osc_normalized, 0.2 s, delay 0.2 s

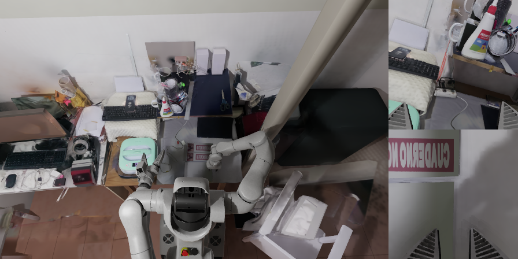R 363 -138 36, 1 -1 -100, 2 -100 1, 40. L 346 245 362, 94 -4 -34, 8 -95 31, 119. Camera -183 -16 1597, 49 1 -87, 3 -100 0

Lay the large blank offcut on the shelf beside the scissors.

[0.001, -0.001, -0.024, 0.000, 0.000, 0.000, 0.33, 0.000, 0.000, 0.000, 0.000, 0.000, 0.000, -0.99]
